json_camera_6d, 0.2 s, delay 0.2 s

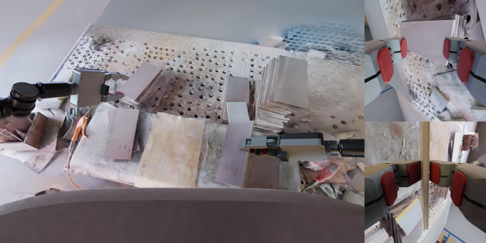R 242 105 705, -76 9 65, -60 -50 -63, 11. L -300 -179 876, 36 -23 90, -34 87 36, 76. Base. Camera 805, -1 -47 -88
{"right": {"position": [0.242, 0.105, 0.705], "rotation": [-0.264, 0.864, -0.429, -0.596, -0.496, -0.631], "gripper": 0.011}, "left": {"position": [-0.300, -0.179, 0.876], "rotation": [0.867, 0.439, -0.238, -0.343, 0.870, 0.355], "gripper": 0.076}, "base": [0.000, 0.000, 0.000]}

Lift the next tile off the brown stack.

{"right": {"position": [0.244, 0.117, 0.709], "rotation": [-0.275, 0.842, -0.465, -0.602, -0.528, -0.600], "gripper": 0.010}, "left": {"position": [-0.298, -0.180, 0.875], "rotation": [0.866, 0.440, -0.239, -0.343, 0.869, 0.357], "gripper": 0.076}, "base": [0.000, 0.000, 0.000]}
